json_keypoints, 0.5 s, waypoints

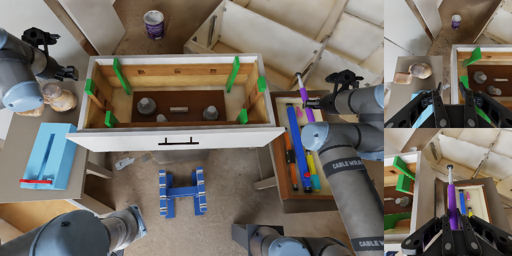R 531 -453 801, 41 9 -91, 4 -100 -8, 23. L 571 468 854, 34 3 -94, 8 -100 0, 51. Camera 148 6 1476, 37 -1 -93, 4 -100 2
{"right": {"points": [482.1, -463.2, 910.6, 529.8, -431.3, 803.1, 531.7, -473.8, 799.8]}, "left": {"points": [530.0, 465.0, 967.2, 574.0, 432.7, 854.5, 568.4, 504.0, 854.5]}}

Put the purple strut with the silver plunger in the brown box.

{"right": {"points": [454.3, -588.8, 738.4, 512.3, -574.5, 633.8, 512.9, -594.9, 633.4]}, "left": {"points": [529.9, 465.0, 967.0, 573.9, 432.6, 854.3, 568.3, 504.0, 854.4]}}
